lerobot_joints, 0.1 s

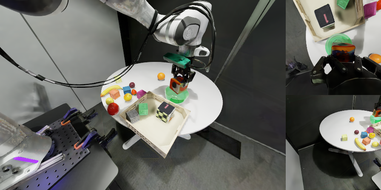R joints -25 51 3 -67 -2 119 -1, 705 -300 154, 1 0 -100, 36 93 0, 69. Camera 204 -440 468, 57 50 -65, 64 -76 -2
{"j1.pos": -24.9, "j2.pos": 50.6, "j3.pos": 2.8, "j4.pos": -67.4, "j5.pos": -2.3, "j6.pos": 118.7, "j7.pos": -0.7, "grip.pos": 78}

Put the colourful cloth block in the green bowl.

{"j1.pos": -24.9, "j2.pos": 53.7, "j3.pos": 2.6, "j4.pos": -67.1, "j5.pos": -2.6, "j6.pos": 123.1, "j7.pos": -0.7, "grip.pos": 33}
